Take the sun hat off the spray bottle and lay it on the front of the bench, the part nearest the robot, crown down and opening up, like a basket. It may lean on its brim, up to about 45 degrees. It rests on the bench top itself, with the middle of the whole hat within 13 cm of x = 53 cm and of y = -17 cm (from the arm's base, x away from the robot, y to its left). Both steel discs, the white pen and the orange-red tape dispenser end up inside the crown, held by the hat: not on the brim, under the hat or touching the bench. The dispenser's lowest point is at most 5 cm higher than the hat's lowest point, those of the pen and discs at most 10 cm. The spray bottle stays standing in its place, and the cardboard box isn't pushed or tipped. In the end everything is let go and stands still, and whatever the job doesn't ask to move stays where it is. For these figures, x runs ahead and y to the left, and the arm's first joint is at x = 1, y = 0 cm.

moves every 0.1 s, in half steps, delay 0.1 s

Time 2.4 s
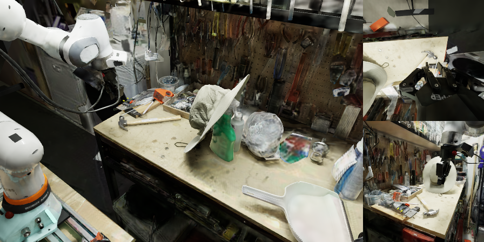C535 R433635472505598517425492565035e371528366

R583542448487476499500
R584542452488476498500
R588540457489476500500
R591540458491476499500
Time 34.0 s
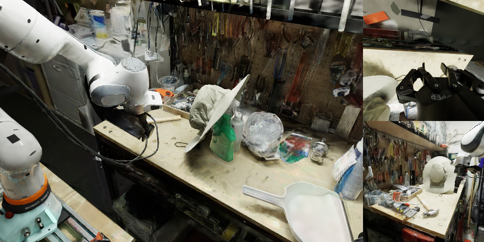C535 R459656437490596525415478549056e383528366

R545450446526492511500
R546450447527492513500
R549448449527492513500
R552450452526492511500
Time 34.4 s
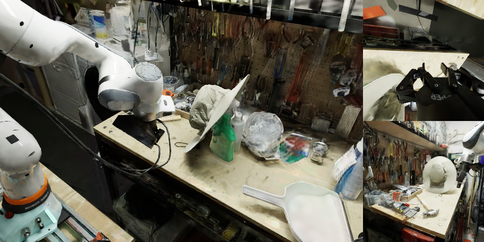C535 R467650427486593534416470545056e383528363

R556452452526492511500
R559454453525492509500
R561454454525492509500
R562454456525492509500
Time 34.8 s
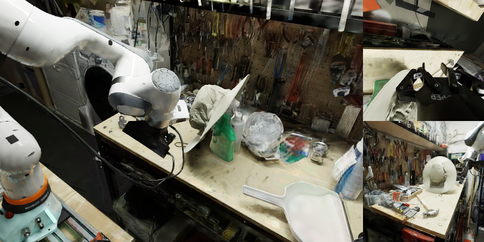C535 R476644418481588543417463540056e387529362

R566454459525492509500
R568454460525492509500
R571454463523492508500
R577456465522492506500
